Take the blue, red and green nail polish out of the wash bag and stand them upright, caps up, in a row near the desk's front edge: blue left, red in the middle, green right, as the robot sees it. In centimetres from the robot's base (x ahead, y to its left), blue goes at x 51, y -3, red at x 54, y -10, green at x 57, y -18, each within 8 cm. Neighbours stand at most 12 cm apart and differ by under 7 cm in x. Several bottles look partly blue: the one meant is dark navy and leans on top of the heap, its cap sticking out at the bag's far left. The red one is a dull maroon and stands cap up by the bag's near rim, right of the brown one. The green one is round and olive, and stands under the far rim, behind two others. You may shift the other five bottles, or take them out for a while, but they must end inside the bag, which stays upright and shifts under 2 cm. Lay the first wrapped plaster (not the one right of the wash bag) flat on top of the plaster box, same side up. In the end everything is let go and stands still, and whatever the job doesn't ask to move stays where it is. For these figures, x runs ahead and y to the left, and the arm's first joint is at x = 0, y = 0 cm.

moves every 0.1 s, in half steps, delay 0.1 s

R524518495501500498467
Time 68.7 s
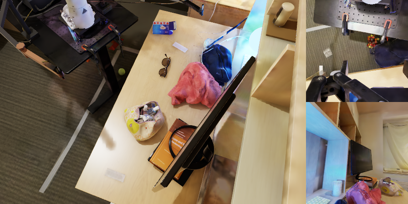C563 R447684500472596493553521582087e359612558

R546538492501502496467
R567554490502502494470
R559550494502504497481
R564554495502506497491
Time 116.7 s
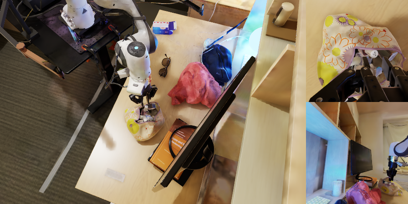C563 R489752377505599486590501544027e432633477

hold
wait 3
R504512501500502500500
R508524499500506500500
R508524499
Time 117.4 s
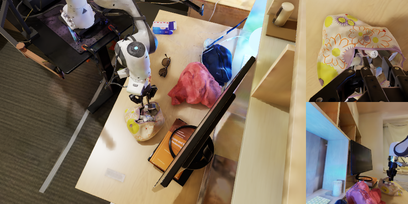C563 R489753378506599486590501543027e432633477

R509530494
R509530492
R507524488
R507522488
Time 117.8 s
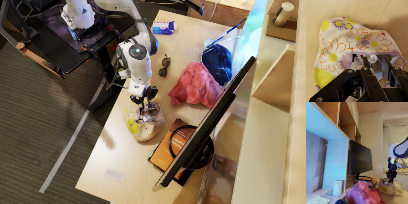C563 R490756378505599487591501542027e433635477

R507522488
R507518488
R505518486
R505520486
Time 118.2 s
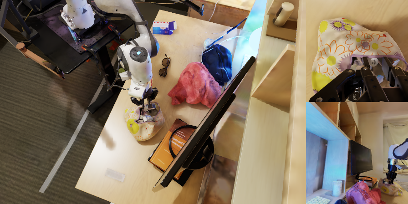C563 R490759378504599488591501541027e434637476

R504520485
R501520486
R500518487
R498516489
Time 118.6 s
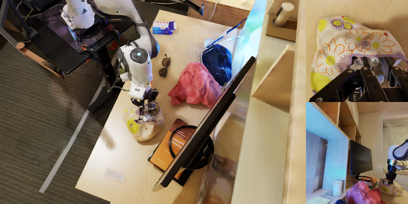C563 R490760377505599487591501541027e435638475

R499514492
R500512493
R499510494
R499510494
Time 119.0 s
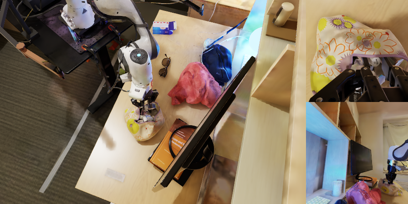C563 R490761377505599486591501541027e435639475

R500508497
hold
hold
R504498501
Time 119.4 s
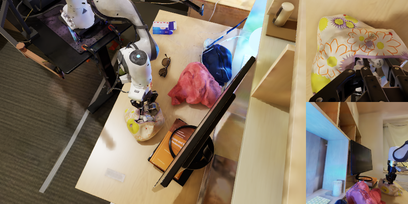C563 R490762376505599486591501541027e435639474

R504498501
R503498502
R503498502
hold
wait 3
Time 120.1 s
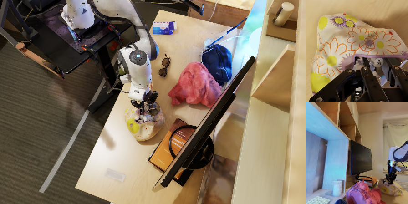C563 R490762376505599486591501541027e435639474

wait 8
R499498502500502500483
R499498502500502500483
R497498500500500500486
R494498498499500502490
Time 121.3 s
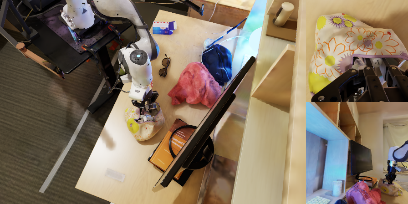C563 R491762376506599486591500541020e435639474

R494498498499500502490
R494498498499500502490
R494498498
R494498498
R494498498
R494498498
R495496496502502504490
R495494496502506507490
R496494495503508510490
R499492494503510512490
R503494492503510512490
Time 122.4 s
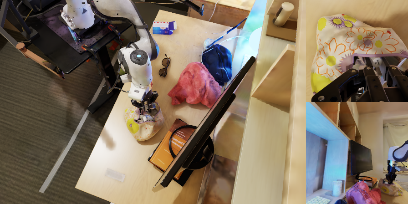C563 R490762376504599486592502538020e435639474

R506496492503510512490
R509500492503510512490
R510504490503510512490
R511506488503508512490
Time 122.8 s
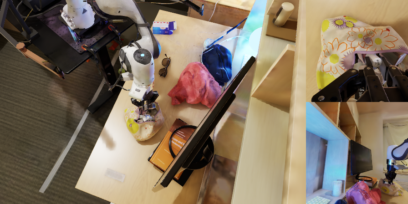C563 R489759376499599487594505533019e436639475

R511508488503508512490
R512506487503510512490
R512506487503510512490
R515504486503512512490
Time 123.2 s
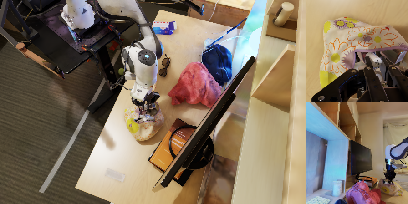C563 R489758375494599489596508528019e438641475

R515502486502512514490
R517500488500512513490
R517500488500512513490
R518500489502514511490
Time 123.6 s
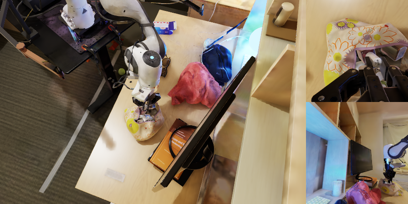C563 R489757375489599491597513522019e439644475

R517500488502514511490
R517500488500514513490
R517500488500512513490
R522498491500508510490
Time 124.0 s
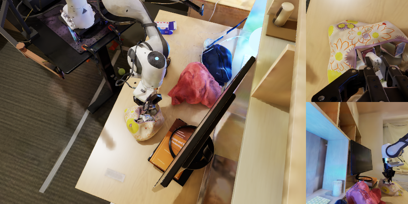C563 R490755374485599493598516514019e441646474

R523494492500506507490
R526488495500502507490
R525484496
R524478498
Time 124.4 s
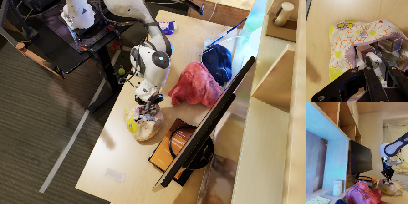C563 R491753374482598494598518511019e442648474

R522476497
R518470496
R516464495
R509452504500488497490
